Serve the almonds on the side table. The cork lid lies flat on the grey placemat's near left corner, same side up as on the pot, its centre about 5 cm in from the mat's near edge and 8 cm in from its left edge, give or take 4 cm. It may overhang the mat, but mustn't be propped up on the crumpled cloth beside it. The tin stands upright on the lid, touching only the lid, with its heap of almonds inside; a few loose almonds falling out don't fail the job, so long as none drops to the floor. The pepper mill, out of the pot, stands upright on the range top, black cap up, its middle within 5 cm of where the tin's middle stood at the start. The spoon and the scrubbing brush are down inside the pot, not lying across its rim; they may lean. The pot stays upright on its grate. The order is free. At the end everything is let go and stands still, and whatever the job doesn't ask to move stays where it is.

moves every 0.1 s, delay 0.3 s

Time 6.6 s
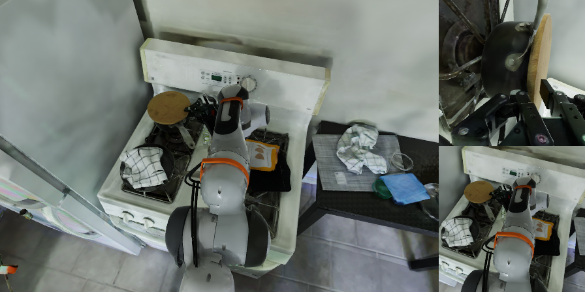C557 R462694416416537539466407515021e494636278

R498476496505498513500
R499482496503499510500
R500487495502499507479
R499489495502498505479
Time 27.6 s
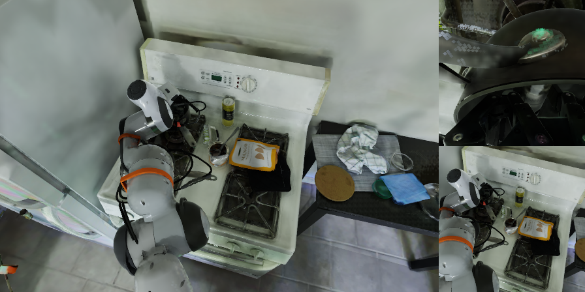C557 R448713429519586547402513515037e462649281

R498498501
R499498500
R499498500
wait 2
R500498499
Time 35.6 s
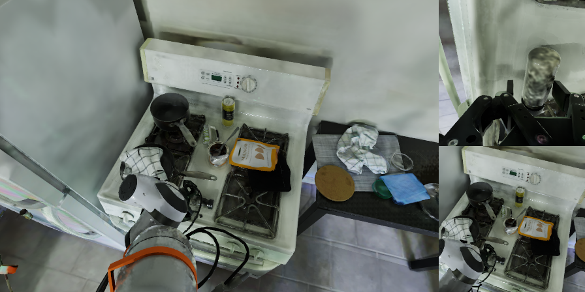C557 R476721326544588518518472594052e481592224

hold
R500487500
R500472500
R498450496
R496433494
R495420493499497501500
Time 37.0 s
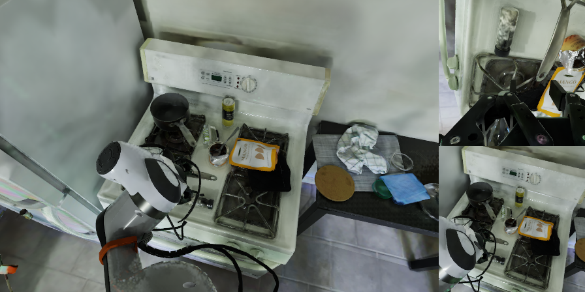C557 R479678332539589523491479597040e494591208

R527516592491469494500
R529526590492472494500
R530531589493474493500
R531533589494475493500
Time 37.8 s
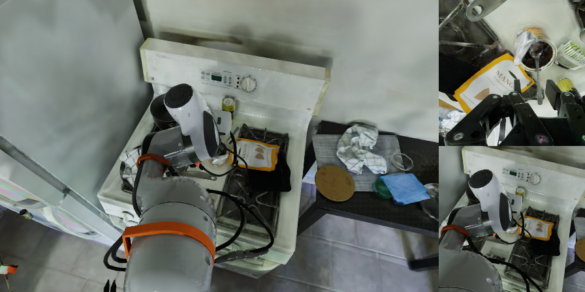C557 R498684372525593525436496577035e479597237

R497502520501496497500
R497500515501497498500
R498500513501497498500
R499503511
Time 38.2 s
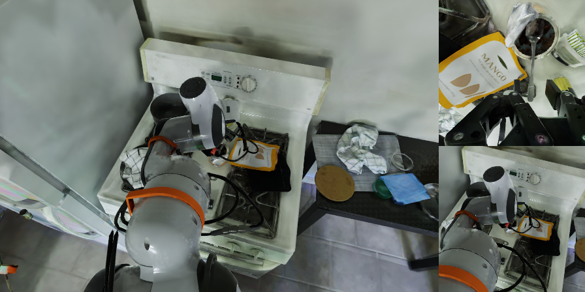C557 R501688381526593526430500572035e475602247

R500504508
R501504505
R501502503
hold
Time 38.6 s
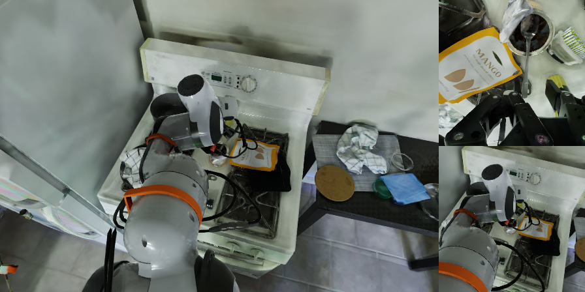C557 R501688383527593527429501570035e475603249

hold
R500498498
R500499498
R500499498
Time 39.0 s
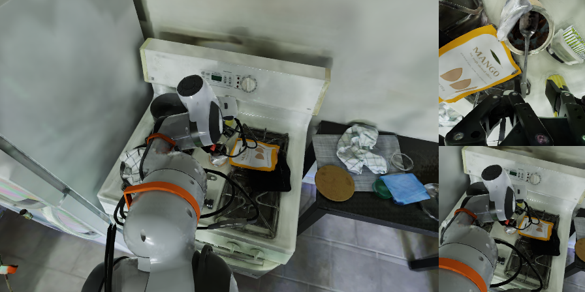C557 R501689384528592527429501570035e474604250

R500499498
R500499498
R500499498
R500499498
R500499498
R499499498
R499500498
R500500497
R500501497
R500501497
R500501498
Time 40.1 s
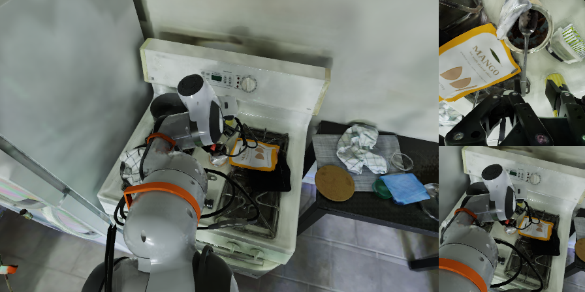C557 R501688384527592527429500570035e474604250

R499501498
hold
hold
hold
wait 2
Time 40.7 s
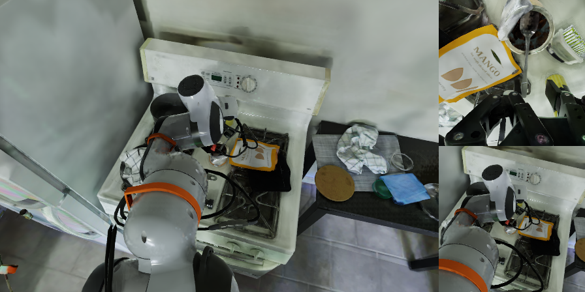C557 R501689384527592527429500570035e474604250

R505512506
R512523513
R518533518500501500500
R522540524
R521540524
R517536525
R513530523
R510526522
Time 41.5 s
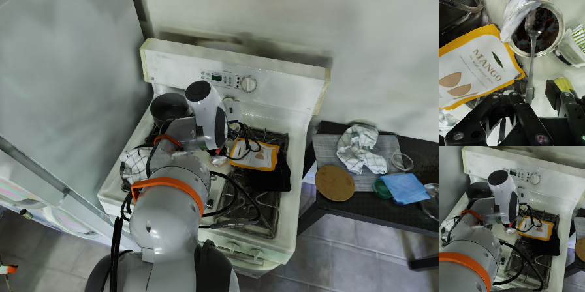C557 R506698386526593526429500570035e474606254

R507518519
R505511516
R503506514
R503503512
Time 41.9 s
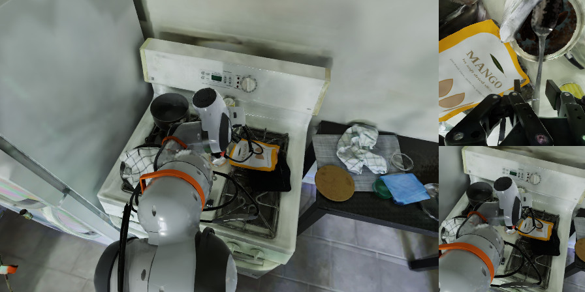C557 R509706389527593526429501571035e474610258

R503503511500500500465
R503503508500500500465
R502502505500500500468
R501501501499501500477
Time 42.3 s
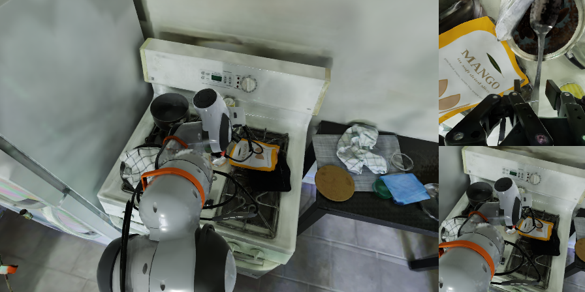C557 R509706391527592527429500570032e474612260

R499499500499500500487
R499499499499500500490
R499500498499500500490
R500500498499501500490
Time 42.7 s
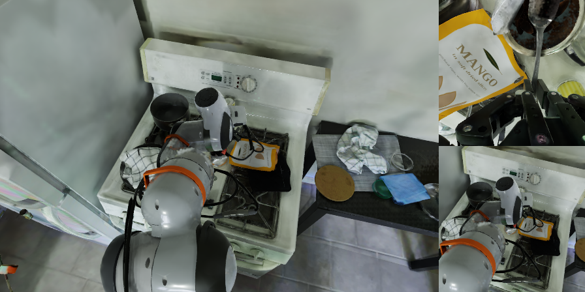C557 R510707392527592527429500570009e474613261

R500500497
R500500498
R500500498
R500500498
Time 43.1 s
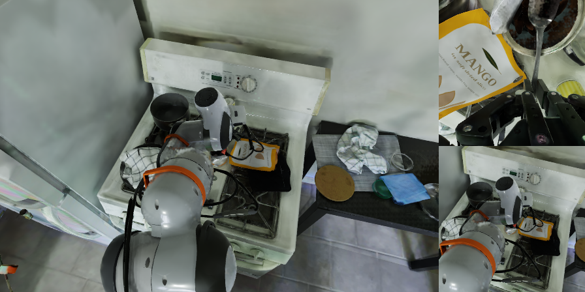C557 R509707392527592527429500570009e474613261

hold
hold
hold
hold
hold
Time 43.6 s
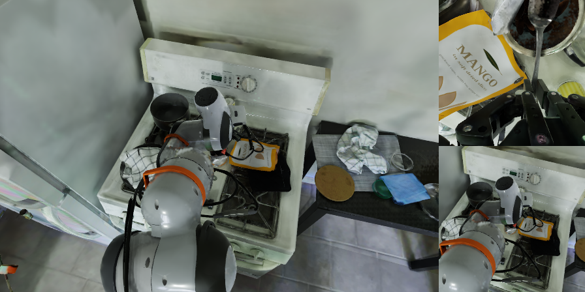C557 R509707392527593526429501570009e474613261

hold
R501496501503500497490
R502492501506500494490
R505488505506500494490
R507485506505499495490
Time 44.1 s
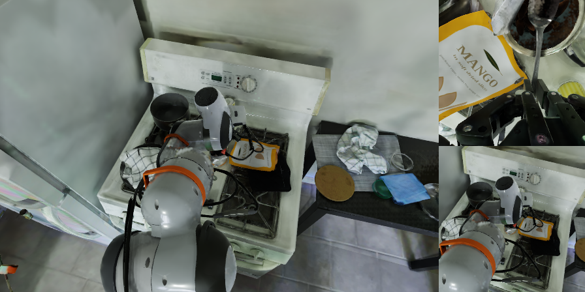C557 R509707392527593526429501571009e474613261

R510482507503499497490
R513477510503499498490
R515466514502499498490
R516458516
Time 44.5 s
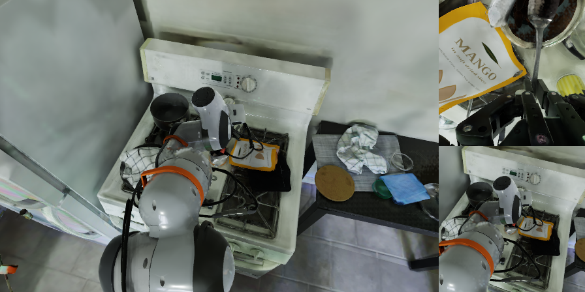C557 R511704394530591529430500571009e474613261

R508446518
R499437521500497499490
R480443525501495499490
R465452528502493500490
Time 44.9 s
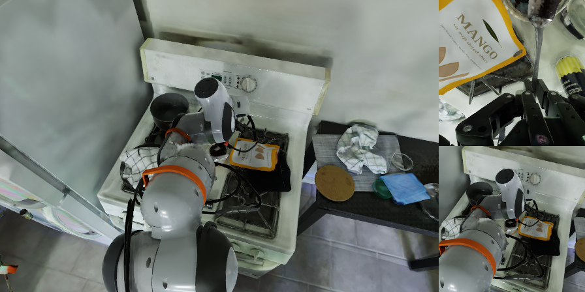C557 R515693398532590531431500573009e475613261

R449471532503490500490
R439486536504487500490
R434495539505486500490
R432499539506486500490
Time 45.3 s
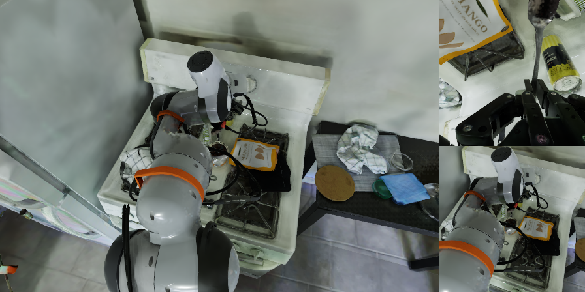C557 R507676404530589534429498570009e475614262

R431498540507485500490
R431495542508485499490
R431494543509485499490
R430493544509485500490
